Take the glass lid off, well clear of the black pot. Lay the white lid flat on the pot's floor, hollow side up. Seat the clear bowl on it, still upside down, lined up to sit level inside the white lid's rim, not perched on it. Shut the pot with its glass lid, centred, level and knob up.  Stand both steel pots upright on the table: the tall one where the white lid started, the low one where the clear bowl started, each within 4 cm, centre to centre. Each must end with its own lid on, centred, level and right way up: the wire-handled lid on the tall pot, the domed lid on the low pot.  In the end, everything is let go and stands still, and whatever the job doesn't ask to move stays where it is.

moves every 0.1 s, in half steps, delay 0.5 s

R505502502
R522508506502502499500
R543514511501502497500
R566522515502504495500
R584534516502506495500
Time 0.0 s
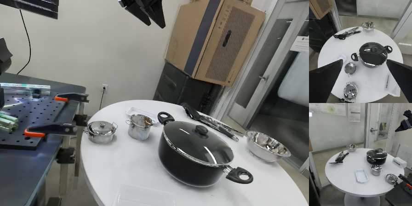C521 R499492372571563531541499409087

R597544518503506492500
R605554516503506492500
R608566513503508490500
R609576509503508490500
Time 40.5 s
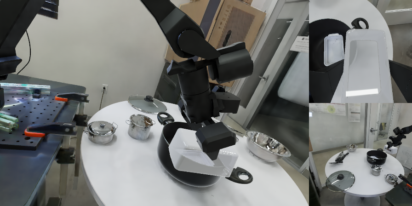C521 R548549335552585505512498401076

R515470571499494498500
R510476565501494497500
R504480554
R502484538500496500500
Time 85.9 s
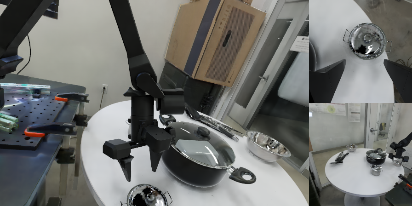C521 R513580331524591466423496436076

R507484545496446517500
R506482547498442518500
R505482550498440518500
R503480552498438518500
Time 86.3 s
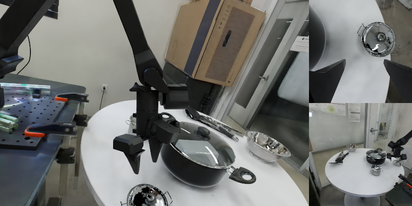C521 R515578337523593471444488418076

R499480552496436517500
R499476552498436516500
R497476553498434516500
R495474553499434513500
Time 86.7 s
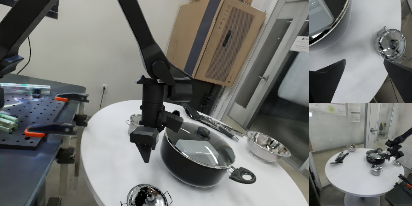C521 R517574346521595478480482404076

R491474553499434513500
R490474551499434513500
R488472552501436513500
R487472548502438510500
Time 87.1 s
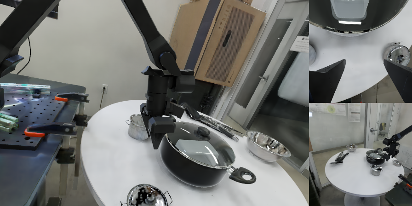C521 R518570356518597486526482405076

R486474546504440509500
R487474544503442507500
R486476540503446507500
R484476536502450506500
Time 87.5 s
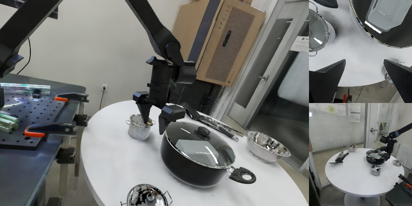C521 R517565367513599493567486427076

R484480534502454506500
R486480531503460503500
R487482527503464503500
R488486520503470503500
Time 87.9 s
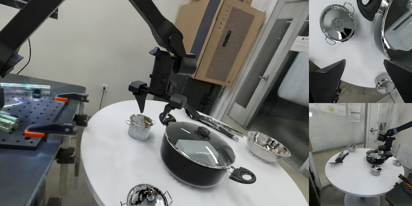C521 R515559377508600501591493459076

R490488517503476503500
R492492512501484502500
R496496506500490500500
R499498503
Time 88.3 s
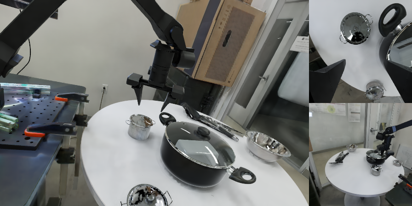C521 R512555384503600505599497489076

hold
hold
hold
hold
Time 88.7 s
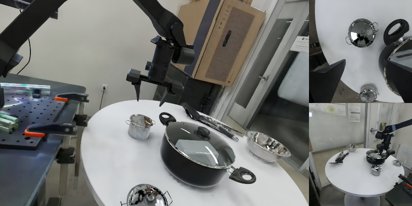C521 R510553387501600507600499504076

R503524501
R504576505
R501618504
R496604500
R497548499
R500510500
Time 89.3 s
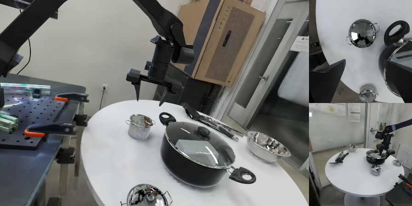C521 R510554387501600507600499505076

hold
hold
hold
R500510500500500500490
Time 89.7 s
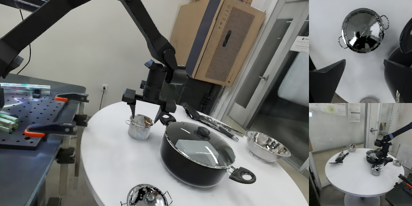C521 R510571388501600507600498505076

R497524499501500502490
R498524501
R498526501
R500528500
R498532501
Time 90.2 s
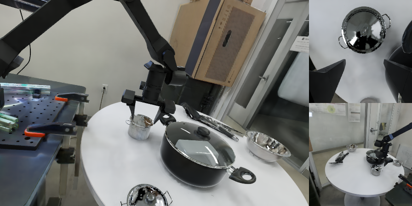C521 R510572387501600507600499505072

R498528501
R499520503
R500512504
R500510506
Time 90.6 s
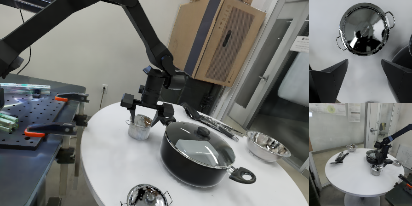C521 R510577388501600507600499505066

R500510511
R500506511
R500502515
R492500518500508500500
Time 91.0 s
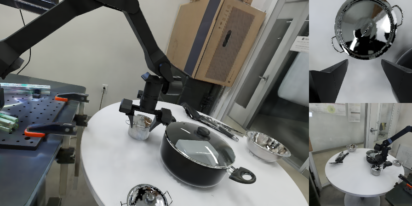C521 R509581388500600507600499505066

R485502523500514500500
R482502524500516500500
R482500524500516500500
R484502519500514500500
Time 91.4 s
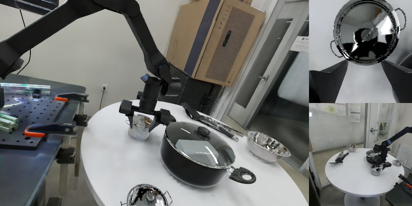C521 R509583390500600507600499505066

R485500521500516500500
R485500523501518502500
R490500519501514502500
R490500519500514500500
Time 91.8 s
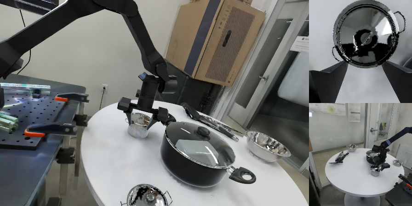C521 R507583394501600507600499496066

R489502521500516500500
R490500517500514500500
R490502519504514499500
R492502523506516498500
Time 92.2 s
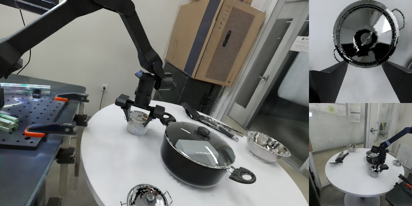C521 R504583399502600507599499485066

R493504520504514500500
R491504521504514500500
R491502525504518499500
R492502518504514499500
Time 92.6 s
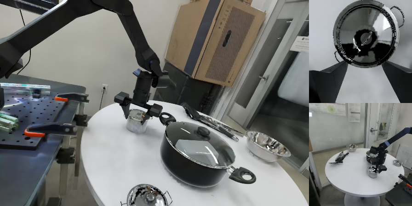C521 R502583402503600507597499476066

R495506519507514497500
R497508520511516496500
R497508519509516496500
R496506523509516496500
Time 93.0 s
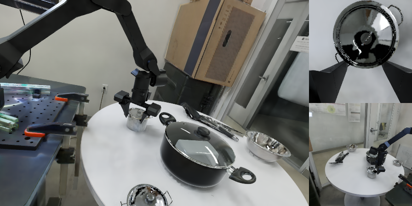C521 R501583406505599510594499466066

R495508526511518496500
R495506521509516496500
R497506520509514494500
R501508525510516494500
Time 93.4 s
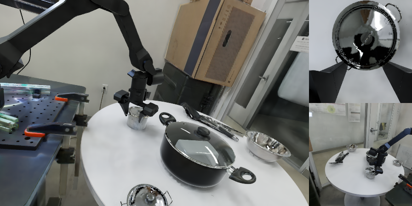C521 R500585410509599514589499455066

R502508521509514494500
R501508523509514494500
R499508524510516494500
R500508522509516494500
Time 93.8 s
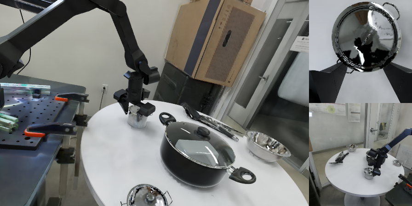C521 R499586415513597519584499446066

R502508521508516493500
R505508524509516490500
R505506519508514493500
R504506522508514493500
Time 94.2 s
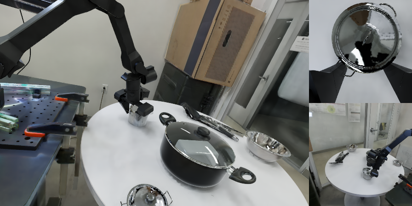C521 R499587420520595524578499438066

R503508525508516493500
R503508518506514493500
R506506521508512493500
R509508522509514490500
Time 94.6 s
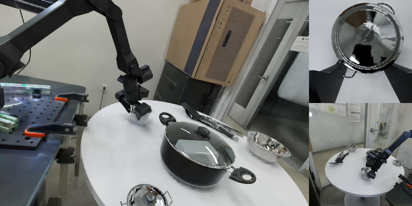C521 R500588424529592527570499429066

R508508520507512491500
R508506520507512491500
R509506522507514491500
R507506519505512491500
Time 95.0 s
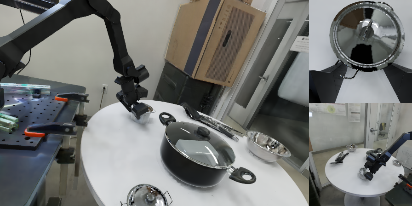C521 R501590428536589528563499423066

R504502509503506497500
hold
R491496495
R480494488
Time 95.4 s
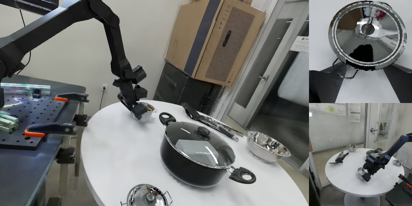C521 R503591432544585529556499417066

R482496488
R491484495
R497476497
R499468498
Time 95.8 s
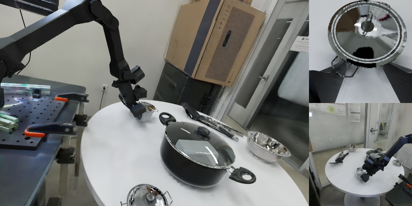C521 R503592434548583529553499415066

R499476498
R499476498
R499474498
R499470498
